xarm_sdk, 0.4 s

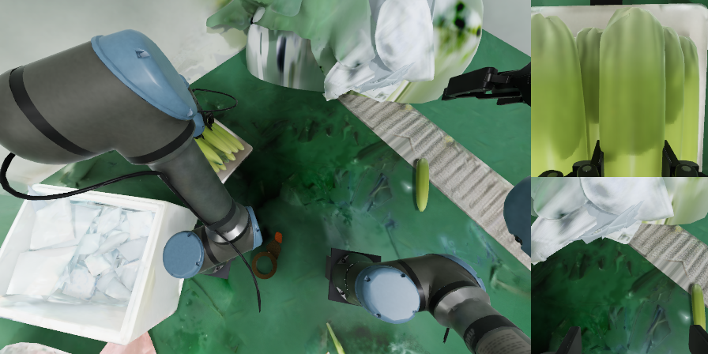R 377 -300 672, 48 2 -88, 1 -100 -2, 87. L 486 411 205, 3 5 -100, 86 -51 0, 46. Camera 77 4 1003, 28 12 -95, 16 -98 -8
right.set_servo_cartesian([376.9, -299.6, 672.0, -178.7, -28.7, 0.1])
right.set_gripper_position(849)
left.set_servo_cartesian([485.6, 410.5, 205.4, -179.8, -3.4, 59.1])
left.set_gripper_position(443)

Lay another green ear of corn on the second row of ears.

right.set_gripper_position(850)
left.set_servo_cartesian([485.7, 410.6, 203.5, -179.8, -3.6, 59.1])
left.set_gripper_position(588)
